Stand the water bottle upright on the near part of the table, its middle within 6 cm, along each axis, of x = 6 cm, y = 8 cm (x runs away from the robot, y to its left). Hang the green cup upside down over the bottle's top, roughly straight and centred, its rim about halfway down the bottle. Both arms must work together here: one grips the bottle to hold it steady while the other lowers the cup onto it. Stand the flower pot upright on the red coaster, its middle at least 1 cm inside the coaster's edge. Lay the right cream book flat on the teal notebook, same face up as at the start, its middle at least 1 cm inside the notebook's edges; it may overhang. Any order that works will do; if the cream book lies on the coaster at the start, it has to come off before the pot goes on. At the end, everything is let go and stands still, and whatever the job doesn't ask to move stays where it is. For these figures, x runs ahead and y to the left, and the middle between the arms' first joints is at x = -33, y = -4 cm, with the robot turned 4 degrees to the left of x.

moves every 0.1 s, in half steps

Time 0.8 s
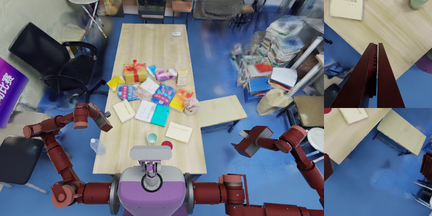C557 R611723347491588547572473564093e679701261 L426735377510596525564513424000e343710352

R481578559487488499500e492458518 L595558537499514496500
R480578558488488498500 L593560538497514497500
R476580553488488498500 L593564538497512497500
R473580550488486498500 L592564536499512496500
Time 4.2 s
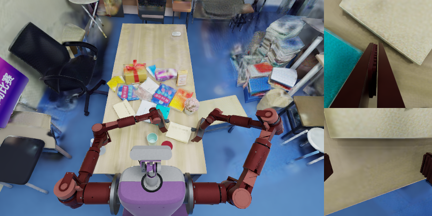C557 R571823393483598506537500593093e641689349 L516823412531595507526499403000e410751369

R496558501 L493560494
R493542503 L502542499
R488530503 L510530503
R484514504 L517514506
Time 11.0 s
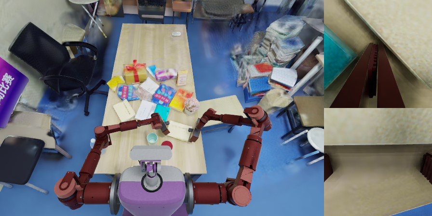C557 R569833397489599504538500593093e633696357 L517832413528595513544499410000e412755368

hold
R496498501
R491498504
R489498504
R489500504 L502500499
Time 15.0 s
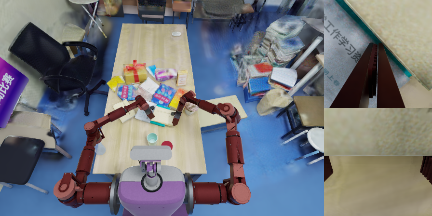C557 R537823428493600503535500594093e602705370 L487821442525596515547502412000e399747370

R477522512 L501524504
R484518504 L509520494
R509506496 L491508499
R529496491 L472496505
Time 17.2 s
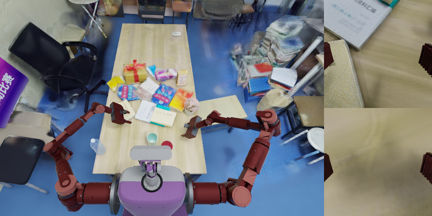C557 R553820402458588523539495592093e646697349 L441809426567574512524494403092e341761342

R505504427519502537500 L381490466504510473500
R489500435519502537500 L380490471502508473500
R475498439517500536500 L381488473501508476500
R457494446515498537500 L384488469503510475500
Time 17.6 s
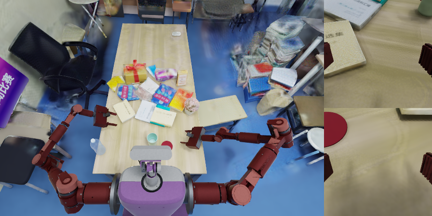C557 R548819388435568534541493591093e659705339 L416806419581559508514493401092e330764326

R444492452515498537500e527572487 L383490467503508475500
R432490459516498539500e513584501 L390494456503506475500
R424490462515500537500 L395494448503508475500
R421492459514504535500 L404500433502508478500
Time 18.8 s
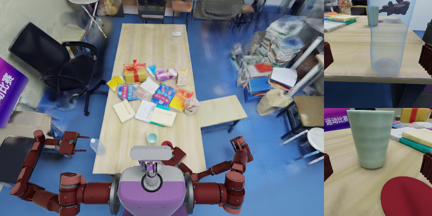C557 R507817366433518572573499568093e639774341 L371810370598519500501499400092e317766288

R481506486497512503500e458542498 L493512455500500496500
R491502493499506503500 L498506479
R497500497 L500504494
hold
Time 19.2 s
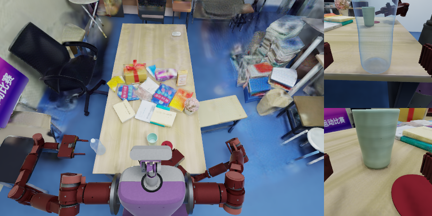C557 R505817365436518575576501565093e635779341 L371811366599517500500500400092e316765284

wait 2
R484506519 L520504503
R466510538 L543508506
R456508546 L555508503
R456506550 L559506502
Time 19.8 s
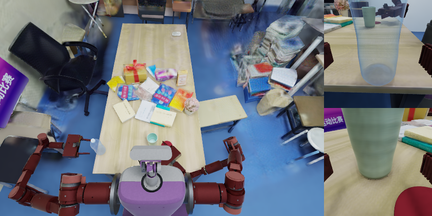C557 R499819373436518575576501564093e629780343 L380811367599517501501501400092e317766283

R457504550 L558506500
R459504547 L556506499
R464502538 L547506498
R470502534 L539504499
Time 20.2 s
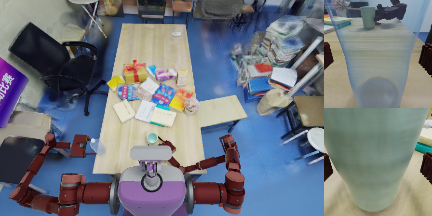C557 R491820383436518575576500564093e623780347 L391812367599517501501501400092e317767282

R483502518 L522502500
R495500504 L504500499e505510496
Le505508496
hold
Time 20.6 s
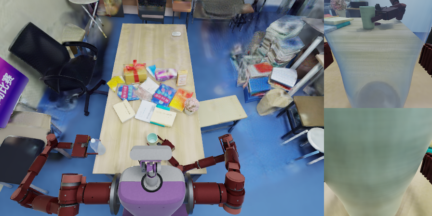C557 R489820384437518575577500564093e622780348 L393813367599517501501501400092e318769282

hold
hold
R500500500500500500460 L500500500500500500460
R500500500500500500460 L500500500500500500460
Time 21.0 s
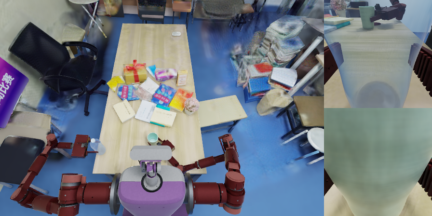C557 R489820384437518575577500564073e622780348 L393813367599517501501501400067e318769282

R500500500500500500479 L500500500500500500477
R500500500500500500479 L501500502500500500481
R500500500500500500479 L500500500500500500481
L500500500500500500481
R500476500 L506486500
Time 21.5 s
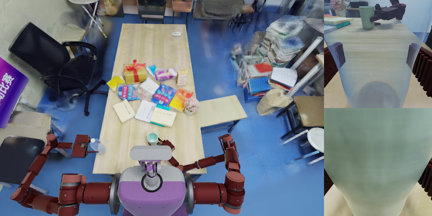C557 R489820384436518575576501565073e622779348 L393812367599517501500501400065e318769282

R500450500 L512470502
R500418500495500509490 L532478504
R501396497488502518490 L552492507
R498390494474504536490 L573496509
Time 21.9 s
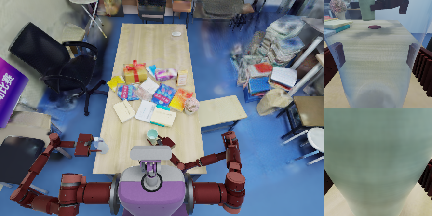C557 R488801383435517574576515563073e624775350 L402809368598517501501501400065e318769282

R496394491463506552490e512486504 L587500512
R498408490460506555490e508496499 L593500512
R496420491460506557490 L593498512
R496426491460508557490 L593498512
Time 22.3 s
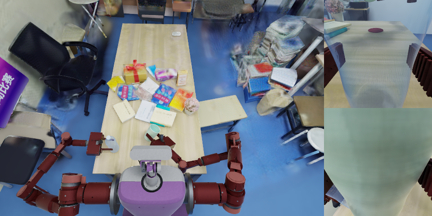C557 R488783382433511574565558550073e626775349 L419809370598517501501500400065e321773285

R496428491460506557490e492518490 L593498512
R496434491460504555490e486476525 L593498512
R493438492460504555490 L594498514
R488444492460502555490 L594498514
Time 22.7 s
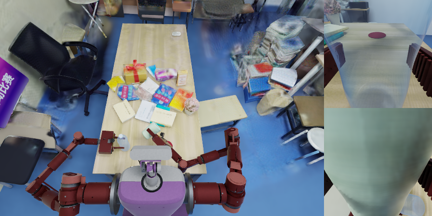C557 R487768380433505574526595518073e622769355 L442809373598517501501500400065e327781293

R487450494462500554490e462408561 L593498512e538538534
R485458495462500554490e477468522 L595498511e541538537
R483466496460500555490 L596498513
R484472498460498555490 L591498513
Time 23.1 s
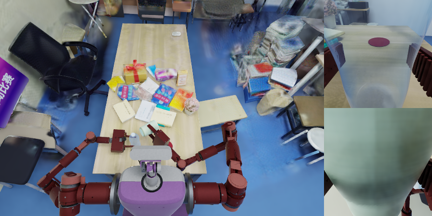C557 R484760379433499574488599491073e617760361 L460809376599517501501500400065e334787300

R484476498460496555490 L587498512
R482484499458496556490e488550477 L566504508
R481488501458498556490e482550477 L545510505
R481488501460496555490 L525516503
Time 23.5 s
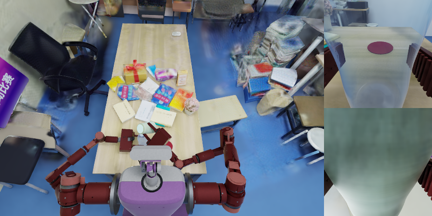C557 R480755379433492573445572457073e614773355 L475811377599517500500500400065e341791307

R480492499459494558490 L509520501
R479498502460496557490 L501512502
R479500502460496555490e471554464
R481500501463494552490e474540472
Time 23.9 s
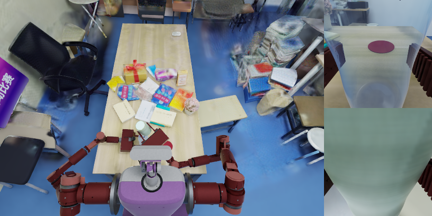C557 R475755379435486574425525439073e609786347 L476813378599517501500501400065e343792308

R481500501468494548490
R487504501478498531490
R494502500487500516490
R496500501494498507490
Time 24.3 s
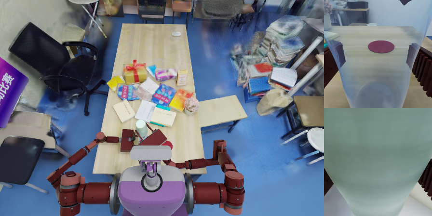C557 R472755379436483575424500436073e606792342 L475813378599517501500501400065e343792308

Re501492508
hold
hold
hold
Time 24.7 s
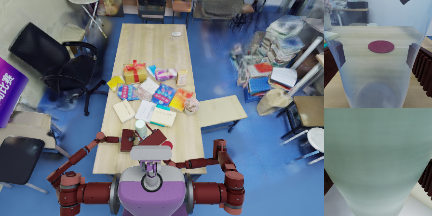C557 R472754379436483575424500435073e606792343 L475813378599517501500501400065e343792308

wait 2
R500524500
R500546500
R502566499
R500578500
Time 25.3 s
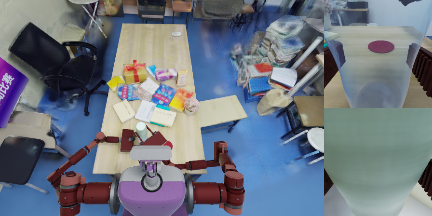C557 R472765379436483575424499435073e608794339 L475813378599517501500501400065e343792308

R500572500
R500562500e508504493
R500554500e504500499
R502548499
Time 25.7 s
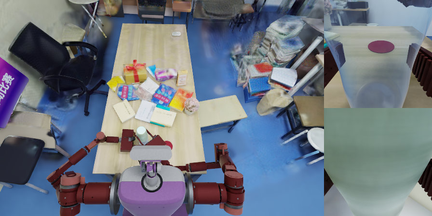C557 R472777379436483575424499435073e610795337 L475813378599517501500501400065e343792308

R502546499
R500546500
R500542500
R500540500
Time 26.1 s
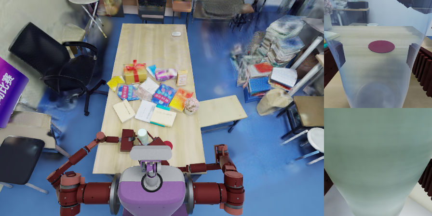C557 R472786379436483575424500435073e611797335 L475813378599517501501501400065e343792308

R499534498
R499526498
R500512500
hold
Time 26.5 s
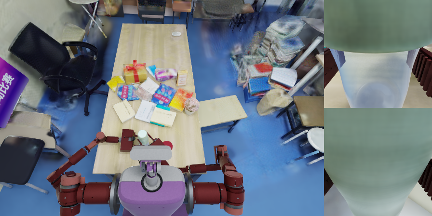C557 R473791379436483575424500435073e611797334 L475813378599517501501501400065e343792308

hold
hold
R500500500500500500520
R500500500500500500520
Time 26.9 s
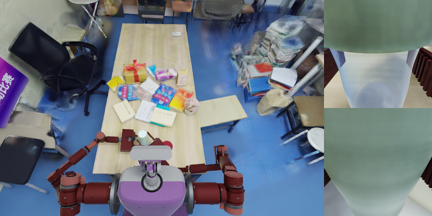C557 R473791379436483575424500435088e611797334 L475813378599517501501501400065e343792308

R500502500500500500508
hold
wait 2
R516500481
R532500461
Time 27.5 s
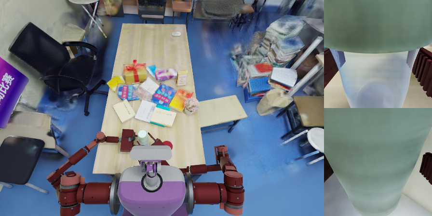C557 R474792376436483575424500435091e613797333 L475813378599517501501501400065e343792308

R547502444
R558502436
R562504456506502489500
R564504476513502480500
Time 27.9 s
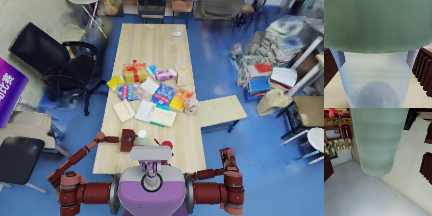C557 R487792365435484575424506435091e624795329 L475813378599517501501501400065e343792308

R572504512524504464500
R579504541534506450500
R586506554538506444500
R590506556539506441500e583400529
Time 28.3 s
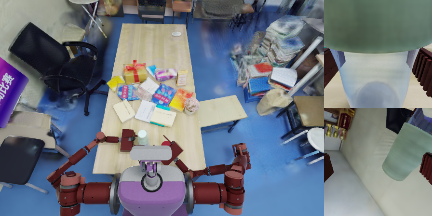C557 R502793372434489574430544444092e640783332 L475813378599517501501501400065e343792308

R589504559541506440500e574396524
R589504559541506440500
R590506558541506440500
R591508560541506440500
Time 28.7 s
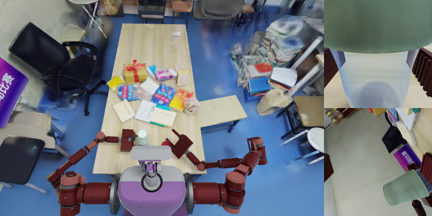C557 R523794386434497575464589471092e657760334 L475813378599517501501501400065e343792308

R594510561541506440500
R594512561541504440500e542416487
R595514563543502442500e535422486
R594516561543502442500
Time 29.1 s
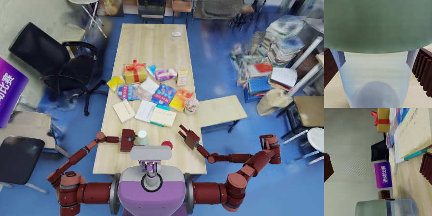C557 R543797399435503576508600503092e666743330 L475813378599517501501501400065e343792308

R596520561543502442500
R596522562543500442500
R597524564543498442500
R599528563543498442500
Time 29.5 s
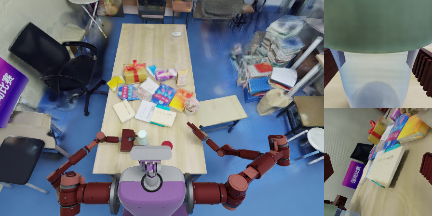C557 R564803412437506577550580534092e670734326 L475813378599517501501501400065e343792308

R599530563543498442500
R596530562543498442500
R592532562542496444500
R588536564542496444500
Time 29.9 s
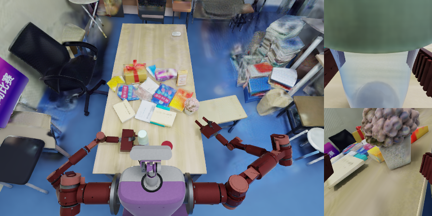C557 R586810426439509579576536555092e670732326 L475813378599517501501501400065e343792308

R554546560538498450500
R522554554531498459500
R497546536519496473500e469528541
R486534523509498485500e474522532
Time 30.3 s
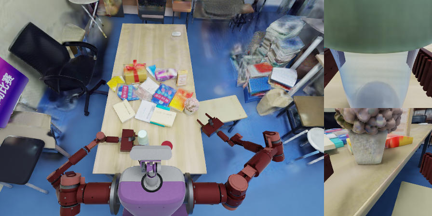C557 R590820436440509579580502560092e666738332 L475813378599517501501501400065e343792308

R490516513504500494500
R496504501
hold
hold
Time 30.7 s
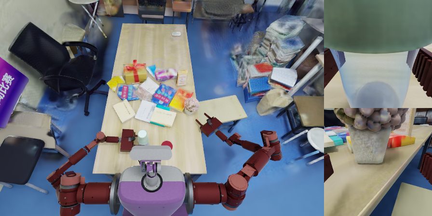C557 R589821437440509579579501561092e664739334 L475813378599517501501501400065e343792308

R489502509 L502500499500500500528
R474504517 L500500500500500500528
R462504524 L500500500500500500512
R457506528500502500500
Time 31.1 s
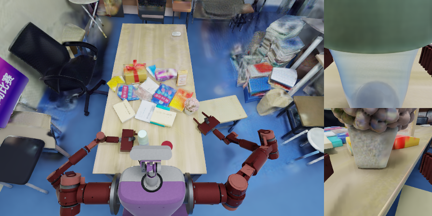C557 R583822441440509580580500560092e661741337 L475813378599517501501501400092e342792307

R461506531 L480498499
R465506531 L459496499
R470504534 L442496500
R472502533 L430496498
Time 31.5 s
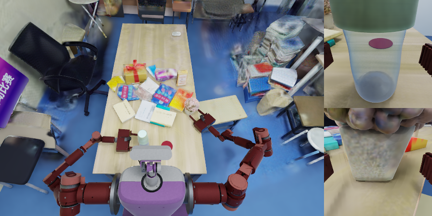C557 R577823447440509580580500560092e657744341 L468812378599517500500500400092e339790305

R472504533 L426488500
R472504533 L429480501
R479502528 L434466501
R482502520 L437456500
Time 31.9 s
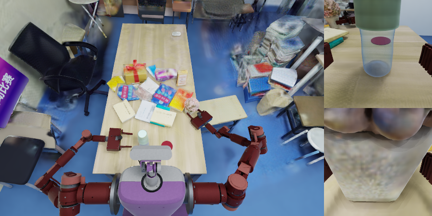C557 R572823454440509580580500560092e652747346 L453808378599517501501500400092e332785299

R491502510 L454466499
L470476501
L487488499
L496498500
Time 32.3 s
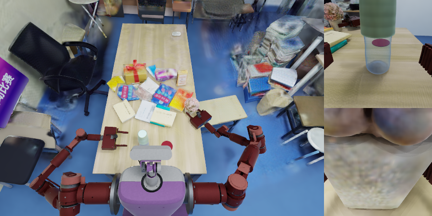C557 R570823455440509580580500560092e650747347 L446802378599517501501501400092e328781297

hold
hold
R500500500500500500460
R500500500500500500460
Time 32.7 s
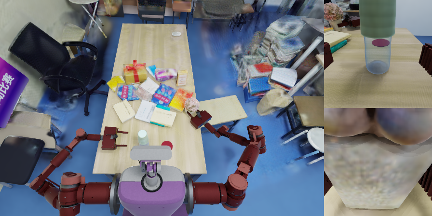C557 R570823455440509580580500560073e650747347 L446802378599517501501501400092e328781297

R500500500500502500474
R500500500500500500474
R500500500500500500474
R503478497
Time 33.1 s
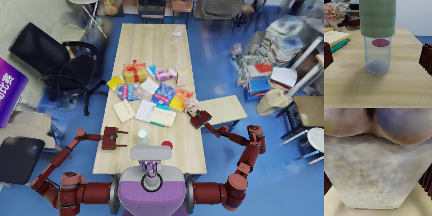C557 R570823455441509580580500560073e651746346 L446802378599517501501501400092e328781297

R507456495
R505446485500498500490
R499444477500496500490
R484466450500490500490
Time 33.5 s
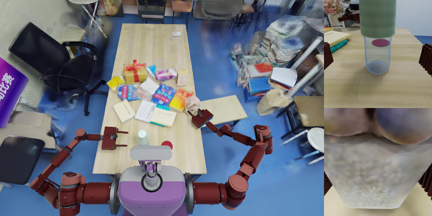C557 R570813450438510578579501562073e656740343 L446802378599517501501501400092e328781297

R469486428502486499490
R457496414502484499490
R449500402500482500490
R444500400498480501490
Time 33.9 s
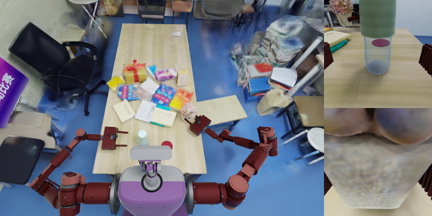C557 R560813430429510569570500572073e660737340 L446802378599517501501501400092e328781297

R441502403498480501490
R438502406501480502490
R437502407501480502490
R433504409500480500490
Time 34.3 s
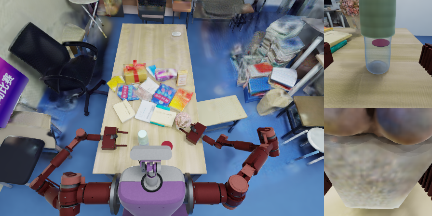C557 R547813410419509558558501581073e661736339 L446802378599517501501501400092e328781297

R431504409500480500490
R431504409500480500490
R429504410500480500490
R429504410500480500490e477510524
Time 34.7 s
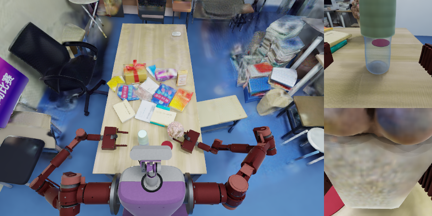C557 R532814390411510545545500589073e658739342 L446802378599517501501501400092e328781297

R429504410500480500490e474512526
R442508426500484500490
R456514444499488503490
R474526467499492503490
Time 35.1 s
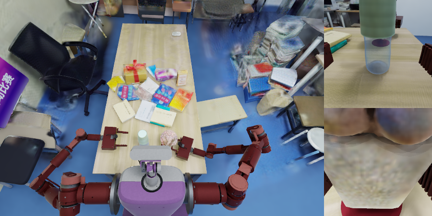C557 R521816377407509535535501594073e653742346 L446802378599517501501501400092e328781297

R488534486
R496530495
R499526498
R497512499
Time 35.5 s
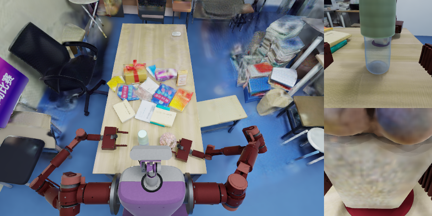C557 R520823375406509533534501594073e651747347 L446802378599517501501501400092e328781297

hold
hold
hold
R500500500500500500520
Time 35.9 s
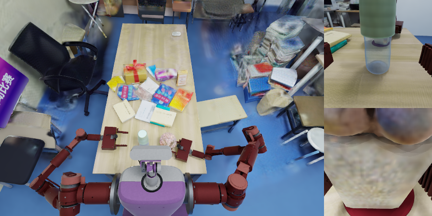C557 R519823375406508533534500594078e650747347 L446802378599517501501501400092e328781297

R500500500500500500520
R500500500500500500509
hold
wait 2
R519498494
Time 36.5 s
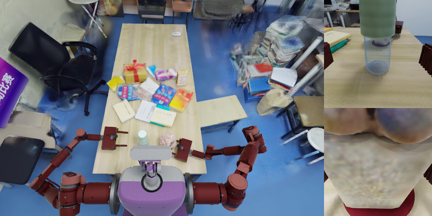C557 R519823375406508533534501594092e650747347 L446802378599517501501501400092e328781297

R540496486
R555496482
R566494477
R570486476
